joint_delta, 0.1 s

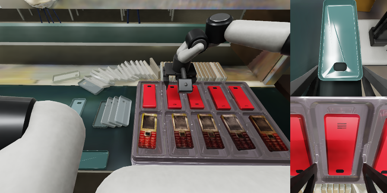R joints -69 38 -64 -94 -25 -44 -76, 481 -57 124, 5 1 -100, 0 100 1, 67. L joints -7 115 -50 -112 22 -47 -40, 244 317 13, 0 -71 -71, -100 0 -1, 59. Torso joints 529. Base. Camera 63 61 500, 70 0 -72, 0 -100 0

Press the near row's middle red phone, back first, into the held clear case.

R476616456346475554546501 L500500500500500500500491
